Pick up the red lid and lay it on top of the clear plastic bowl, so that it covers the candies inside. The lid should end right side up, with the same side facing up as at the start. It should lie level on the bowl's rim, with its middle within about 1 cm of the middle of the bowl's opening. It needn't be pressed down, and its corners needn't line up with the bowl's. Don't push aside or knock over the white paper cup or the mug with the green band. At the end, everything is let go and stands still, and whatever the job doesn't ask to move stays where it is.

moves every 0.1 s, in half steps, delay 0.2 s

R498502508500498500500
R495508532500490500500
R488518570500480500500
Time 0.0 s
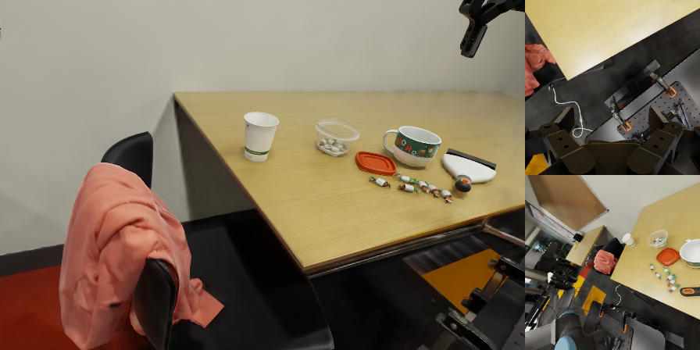C530 R580513363498600500600502498085

R483534614500468500500
R480554659500456500500
R478576697499446498500
R479604725501436497500
R485588681501448497500
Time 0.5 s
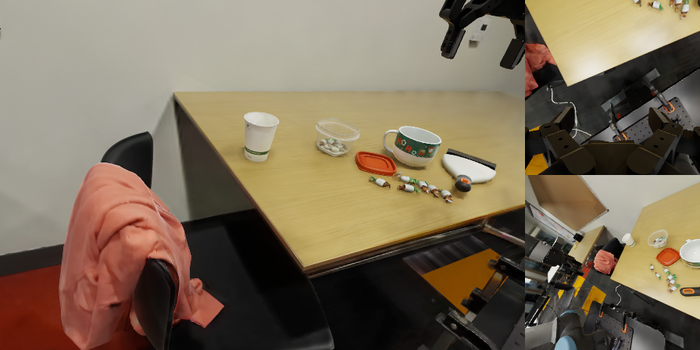C530 R578518378499600500599501513085

R490610690501444497500
R495630696499442498500
R500658709499436498500
R501630666500450500500
R506644661500448500500
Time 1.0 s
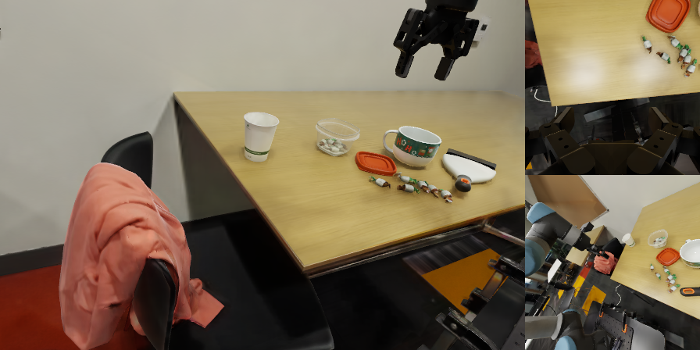C530 R576532406500600500592500539085

R510650647500450500500
R512654639499452498500
R514644622499456498500
R513616591499466498500
R510580560499478498500
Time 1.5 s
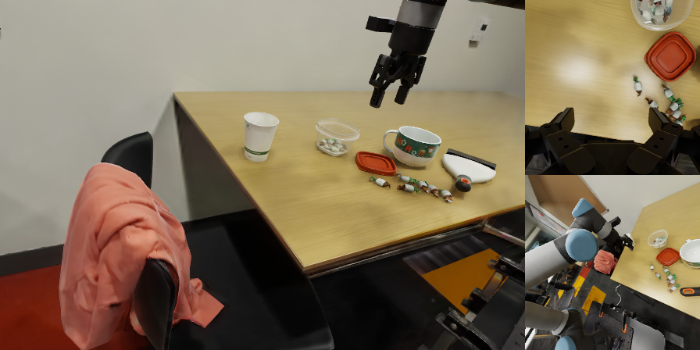C530 R576553430500600500578500563085

R508550535500486500500
R505528518500492500500
R504516507
R502508504
R502506499
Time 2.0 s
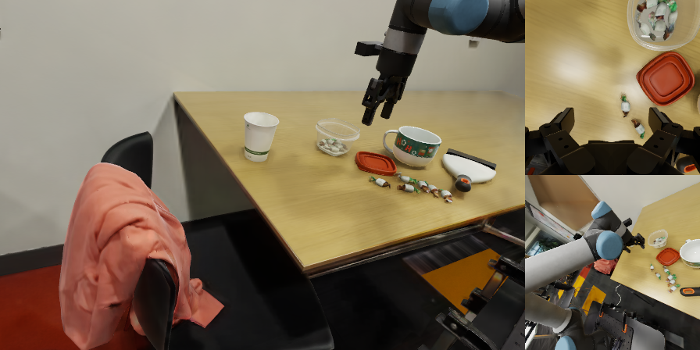C530 R578565440500600501570499572085

R502504499
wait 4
R503506501498498501500
R509520509498490501500
R519540519498478501500
R533562532500464500500
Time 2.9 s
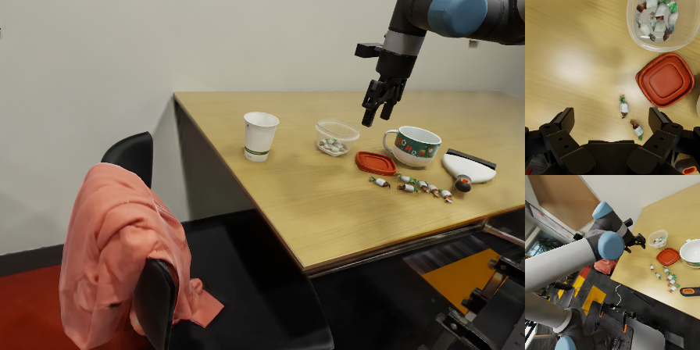C530 R578566440500600500569500573085

R546584543500450500500
R557602551500440500500
R567614552500432500500
R571622550500428500500
R572620545500428500500
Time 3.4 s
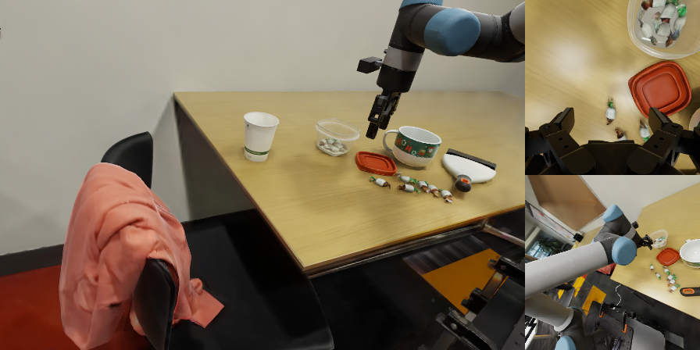C530 R584577446500600500550500586085

R567612539500434500500
R557598530500444500500
R544574522500458500500
R529550511500472500500
R517530507500484500500
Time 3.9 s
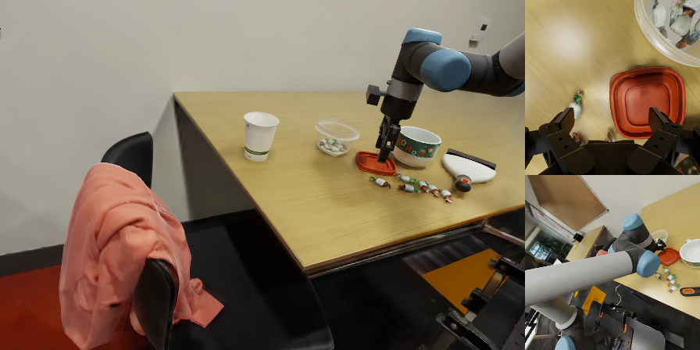C530 R593592452500600500521500598085

R508516502500492500500
R504508500
hold
hold
hold
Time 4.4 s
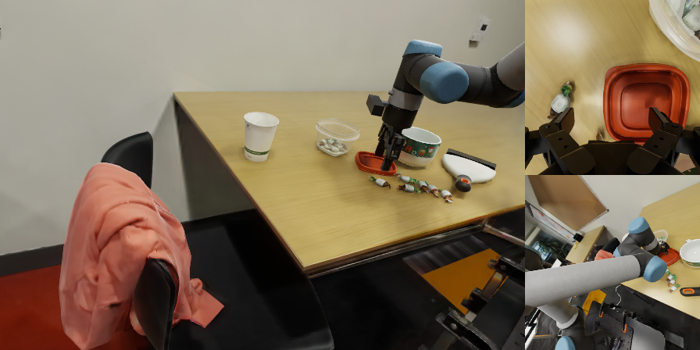C530 R596597453500600500512500599085

hold
hold
R500502500500500500460
R500504500500500500460
R501506502500500500460
R501506502
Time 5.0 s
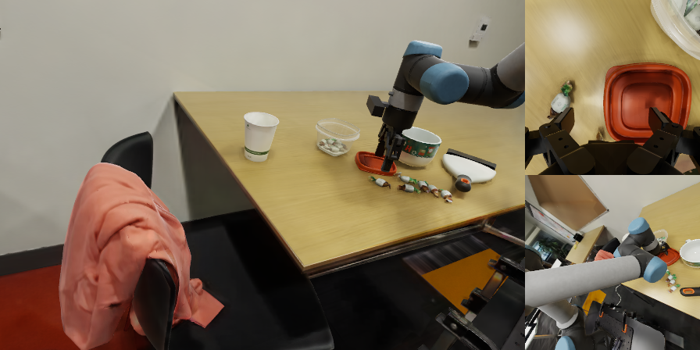C530 R596597453500600500512500599085

R501506502500500500467
R499506503500500500482
R498506501502500499493
R498506501502500499493
R498508501
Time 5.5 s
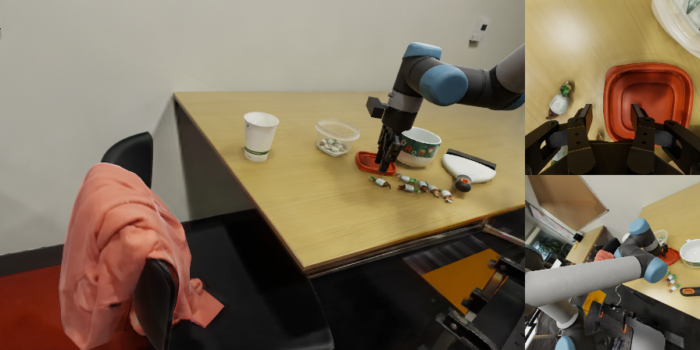C530 R596598453500600500512500599043

R498508501
R498506501
R498506501
R497506499
R497504499
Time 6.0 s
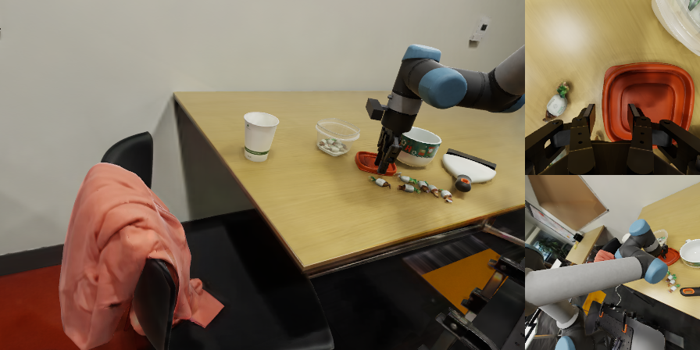C530 R597599453500600500512500599038

hold
hold
hold
hold
R499500498500500500462
R500502500500500500462
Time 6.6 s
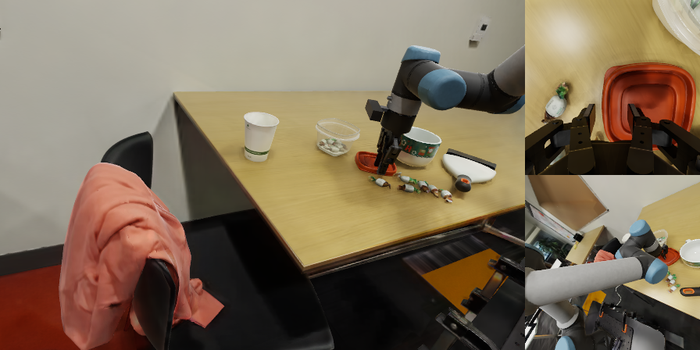C530 R596600453500600500512500599038

R500500500500500500462
hold
R500500500500500500475
R500500500500500500476
R500500500500500500476
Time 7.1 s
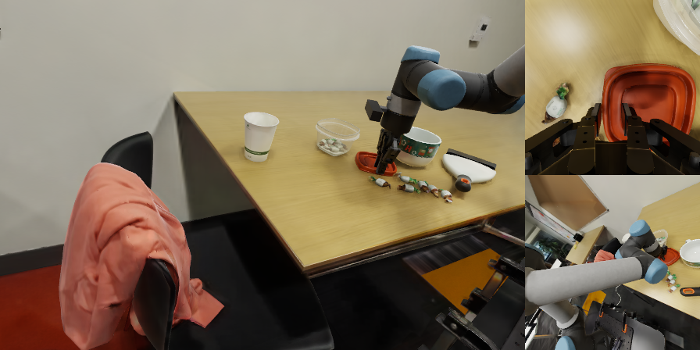C530 R596600453500600500512500599024

R500500500500500500476
R500484500
R500468500
R501452490
R502438483
R501428477
R504424473
R502422478
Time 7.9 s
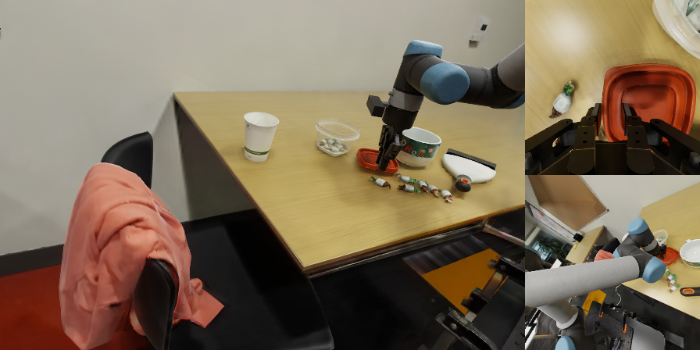C530 R596596452500600500512500599024

R502420483
R496420493
R491420500
R478424510
R468426517
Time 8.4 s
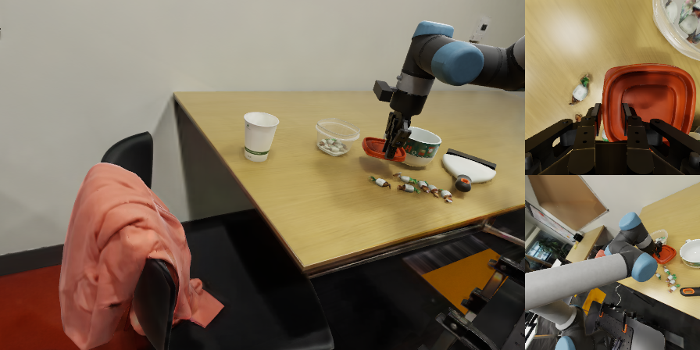C530 R596584448500600500512500599024

R462436523
R461446524
R469460519
R481470515
R490480510
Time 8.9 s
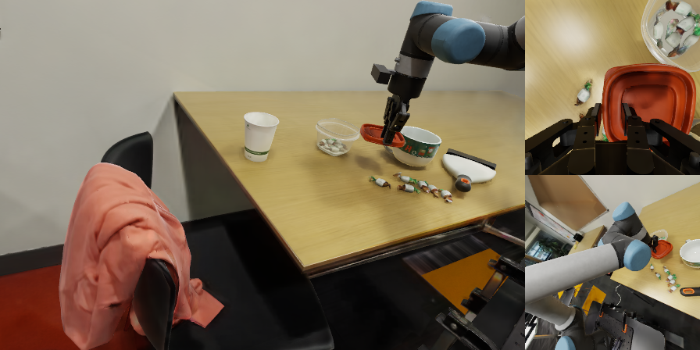C530 R591576451500600500512500599024

R495486507
R497488506
R498490505
R500490504
R500492504
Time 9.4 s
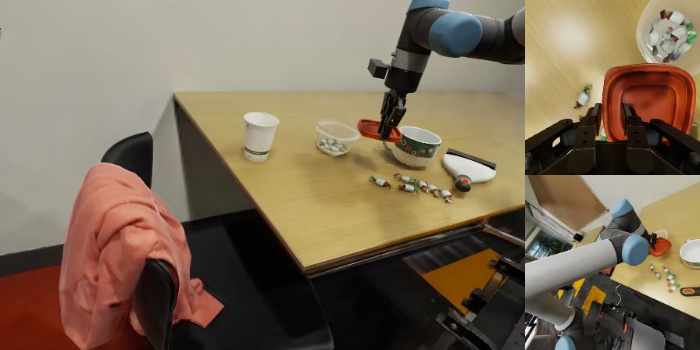C530 R590575451500600500512500599024

R501494502
hold
hold
hold
hold
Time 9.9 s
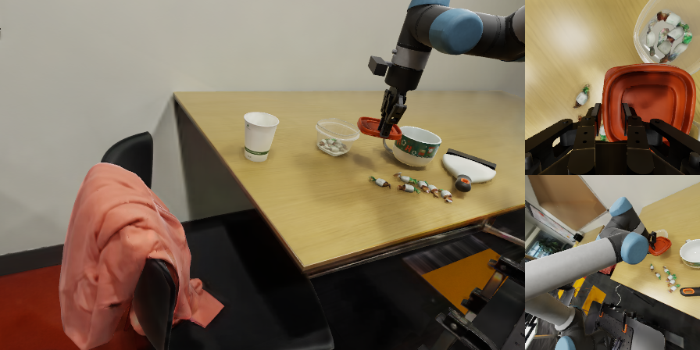C530 R590573452500600500512500599024

hold
R475506521
R416514567
R354526607
R334532613
R362530589
R405524556
R445518528
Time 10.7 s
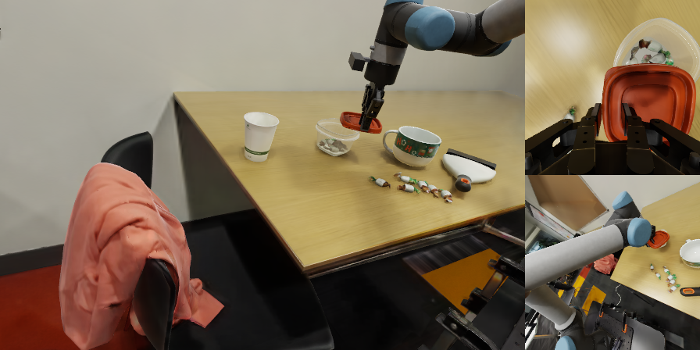C530 R574575464500600501512499599024

R471512514
R487510505
R494506501
R499504498
hold
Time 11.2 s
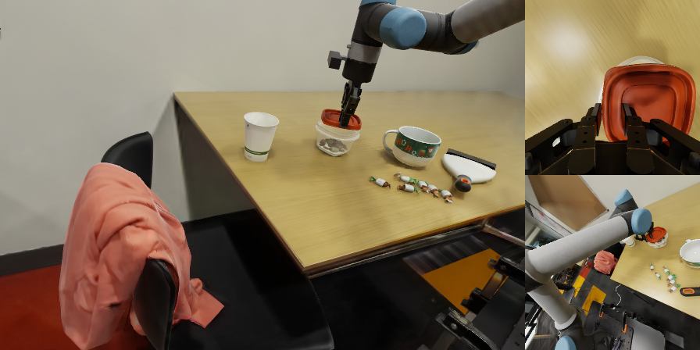C530 R567577468500600501512499599024

R504500498
R504500498
R504500498
R504500498
R504498498
R504498500
R503496501
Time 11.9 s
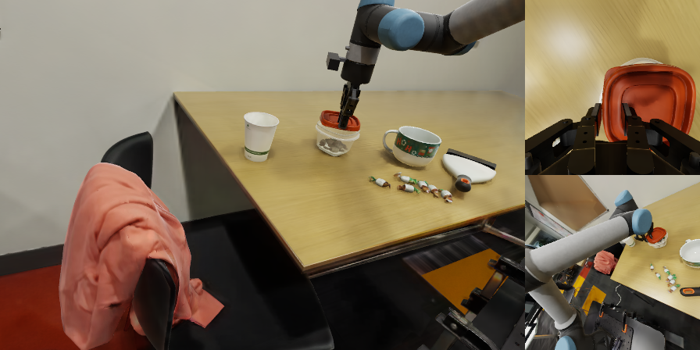C530 R567578467500600500512500599024

R501496502
R501496502
hold
hold
hold
hold
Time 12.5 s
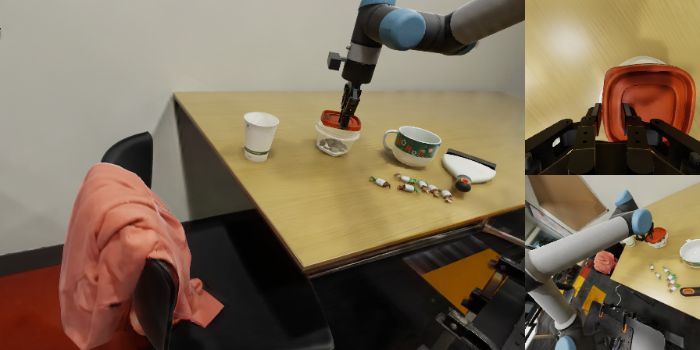C530 R568577468500600500512500599024

hold
R498504501
R498506501
R498508501
R498510501
R498512501
R499514498
R499514498
R499514498
R499516498
R499518498
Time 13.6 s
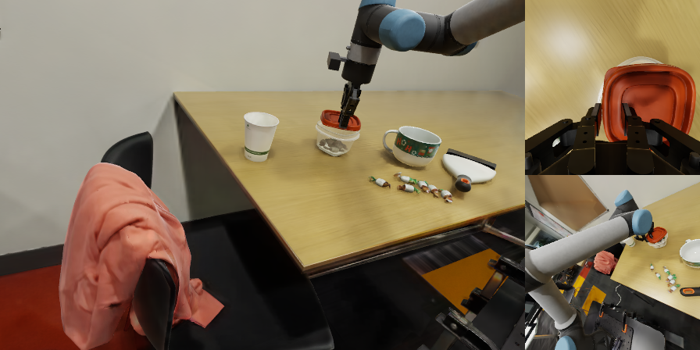C530 R567578468500600501512499599024

R498518496
R498518496
R500518496
R500518496
R500518496
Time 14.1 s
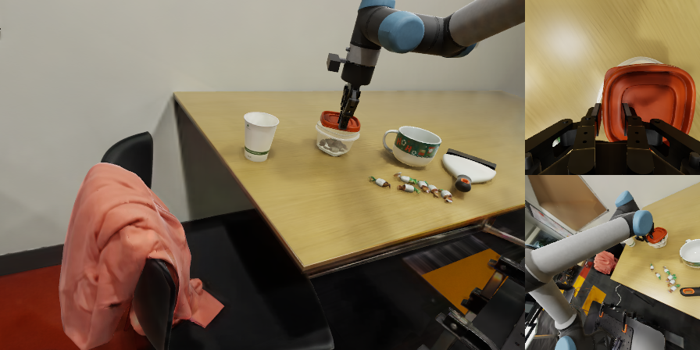C530 R567579468500600501512499599024

R498516496
R498514496
R498512496
R498512496
R498510496
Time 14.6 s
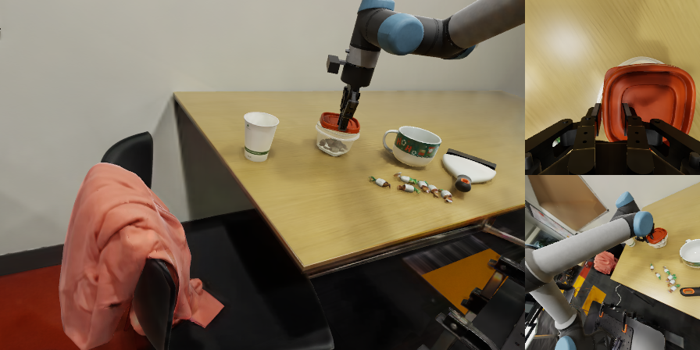C530 R567580468500600501512499599024

R498510496
R499508498
R499504498
hold
hold
hold
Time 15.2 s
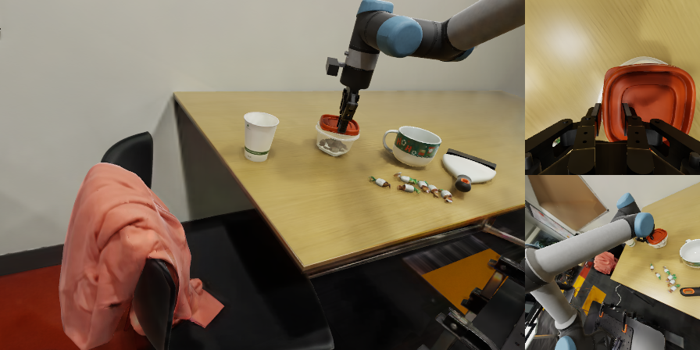C530 R567581468500600500512500599024

R499498498498500501516
R500498500498500501516
R500496500498500501516
R500494500500500500516
R501480502500500500513
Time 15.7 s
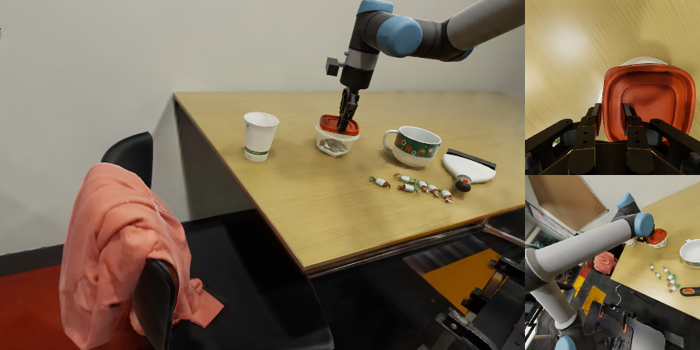C530 R567581468500600500512500599027

R501462502
R502440504
R500422504
R500414504
R501410506
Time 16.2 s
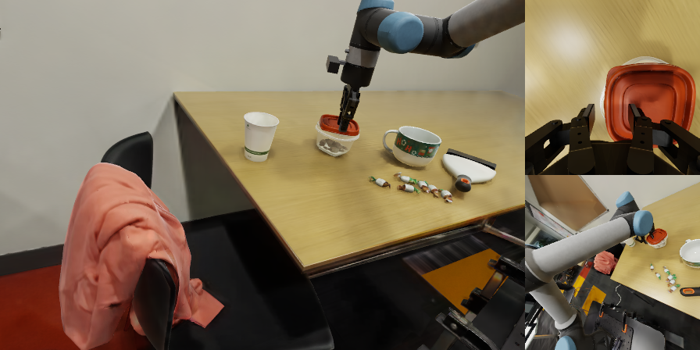C530 R567579467500600499512501599040

R501418506
R501426506
R501444506
R501460506
R500472504
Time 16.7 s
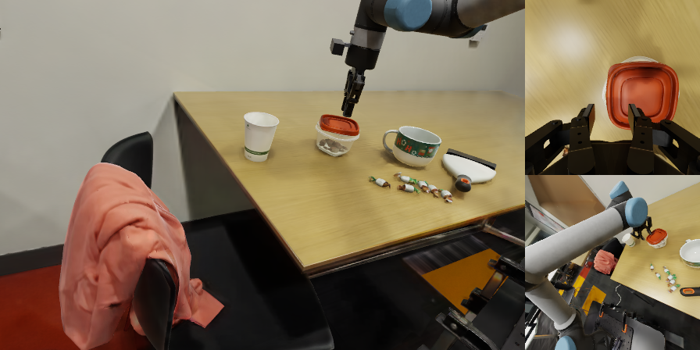C530 R567568467500600499512501599040

R500480504
R500484504
R500490504
R502496504
hold
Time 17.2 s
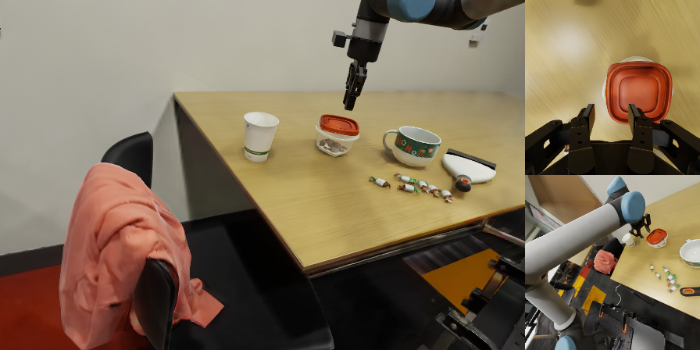C530 R567564467500600500512500599040

hold
R500504500
R500504500
R500504500
R500504500
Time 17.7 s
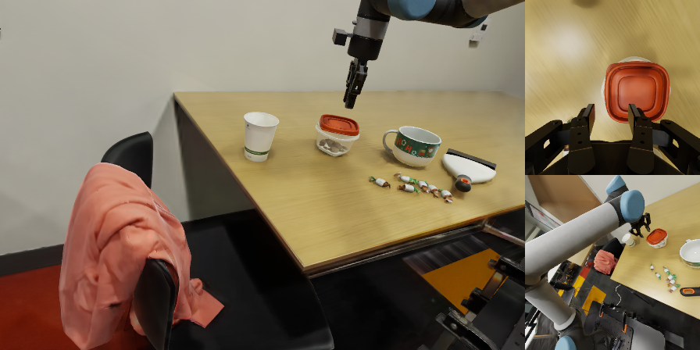C530 R567563468500600500512500599040

R500504500
R502504499
R502504499
R502504499
R499504498
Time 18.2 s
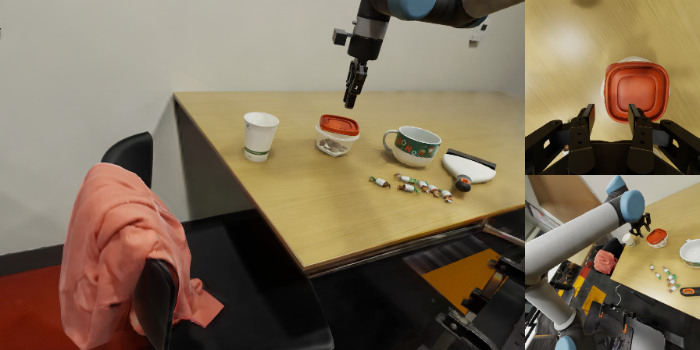C530 R567563468500600500512500599040

R499504498
hold
hold
hold
hold
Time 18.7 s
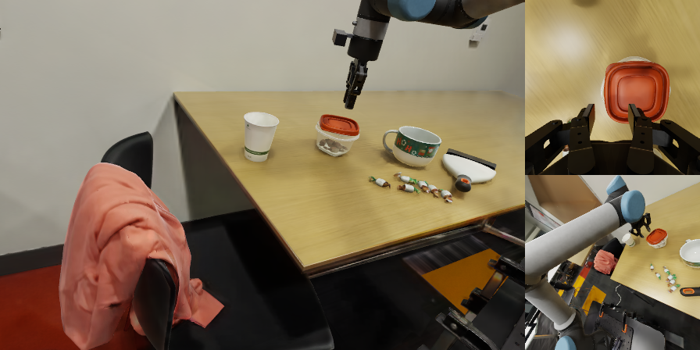C530 R567564468500600500512500599040

hold
hold
hold
hold
hold
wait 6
done
